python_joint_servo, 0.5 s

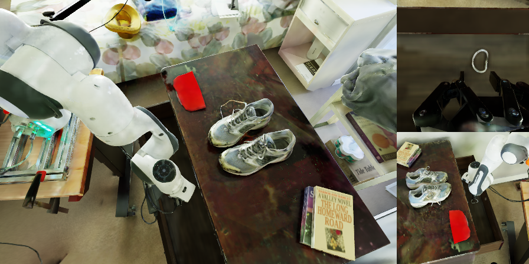R joints -27 61 -2 -109 11 170 -54, 474 -276 -233, 1 0 -100, -28 96 0, 51. Camera 568 -474 731, 2 46 -89, 100 -4 -1
arm.servo_j([-0.475, 1.073, -0.034, -1.898, 0.188, 2.975, -0.950])
arm.gripper.move(0.051)

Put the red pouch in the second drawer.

arm.servo_j([-0.308, 0.474, -0.133, -2.320, 0.172, 2.776, -0.860])
